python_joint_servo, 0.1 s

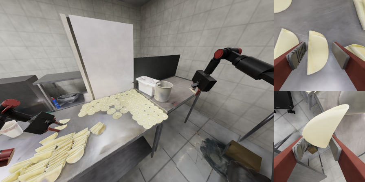R joints 22 66 -7 -27 95 96 -87, 635 -468 264, 22 -4 -98, 98 0 22, 39. L joints -123 -44 82 -57 -67 103 91, 491 635 12, 23 -52 -82, -94 -35 -4, 51. Torso joints 650. Base. Camera 100 2 583, 87 0 -50, 0 -100 0
right.servo_j([0.378, 1.154, -0.126, -0.475, 1.654, 1.674, -1.524])
right.gripper.move(0.039)
left.servo_j([-2.152, -0.774, 1.427, -1.003, -1.177, 1.797, 1.583])
left.gripper.move(0.051)
torso.move(0.650)
base.move(0.000, 0.000, 0.000)

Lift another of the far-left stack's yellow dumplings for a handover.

right.gripper.move(0.038)
left.servo_j([-2.171, -0.778, 1.439, -0.975, -1.177, 1.792, 1.595])
left.gripper.move(0.047)
base.move(0.000, 0.000, 0.001)
